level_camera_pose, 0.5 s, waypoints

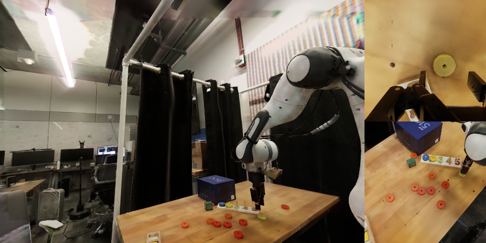R 363 324 773, 1 100 -2, -68 -1 -73, 55. Camera 379, 1 -14 99, 100 5 0
R591581443501600498432499427055

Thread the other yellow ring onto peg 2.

R591592442500600500432500427054
